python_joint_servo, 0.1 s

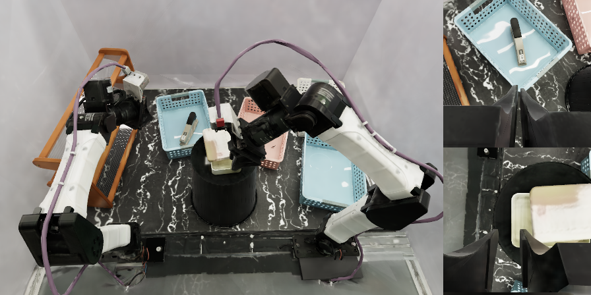R joints 54 83 106 -74 -29 -29, 127 -8 339, -7 73 -68, 100 9 -1, 27. L joints 1 69 68 -35 27 17, 338 241 273, 74 -43 -51, -50 -87 1, 0. Camera -199 21 864, 57 0 -82, -2 -100 -1
right.servo_j([0.936, 1.450, 1.855, -1.283, -0.511, -0.512])
right.gripper.move(0.027)
left.servo_j([0.015, 1.197, 1.194, -0.613, 0.478, 0.295])
left.gripper.move(0.000)

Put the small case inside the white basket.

right.servo_j([0.938, 1.445, 1.819, -1.250, -0.509, -0.510])
right.gripper.move(0.026)
